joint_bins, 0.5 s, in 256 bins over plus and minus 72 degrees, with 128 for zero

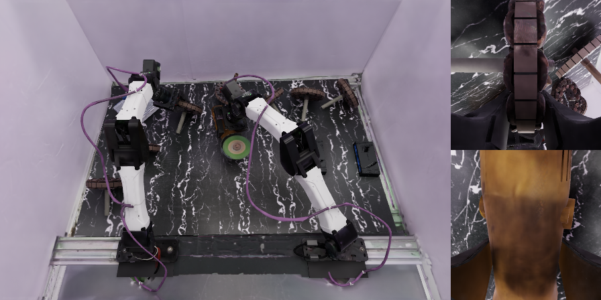R joints 34 146 133 -51 -9 20, 448 40 32, 26 35 -90, 31 -91 -27, 66. L joints -1 136 124 -55 18 -71, 538 211 99, 36 -33 -87, 83 -31 46, 29. Camera -175 19 951, 51 3 -86, 0 -100 -3

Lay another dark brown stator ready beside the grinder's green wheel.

128 128 127 128 128 128 72 127 70 66 140 139 138 0
